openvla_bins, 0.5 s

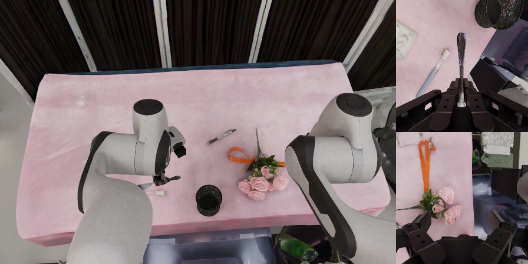R 312 107 919, 0 50 87, 0 87 -50, 85. L -127 150 1001, -3 64 77, 55 65 -52, 6. Camera 1158, -1 -47 -88

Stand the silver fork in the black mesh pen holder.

128 128 128 128 128 128 255 170 136 122 108 90 117 1
